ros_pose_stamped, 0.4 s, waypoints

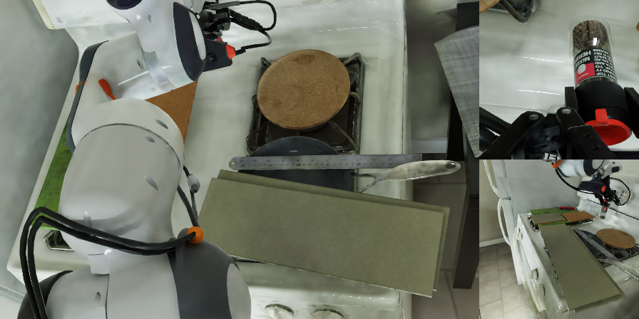R 841 15 161, 51 -4 -86, 5 100 -2, 41. Camera 109 -230 901, 50 22 -84, -5 -96 -28
pose: {position: {x: 0.8407, y: 0.0146, z: 0.1614}, orientation: {x: 0.021, y: 0.964, z: -0.014, w: 0.264}}
gripper: {position: 0.0412}

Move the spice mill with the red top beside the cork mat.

pose: {position: {x: 0.8441, y: 0.0143, z: 0.1287}, orientation: {x: 0.011, y: 0.966, z: -0.003, w: 0.260}}
gripper: {position: 0.0008}
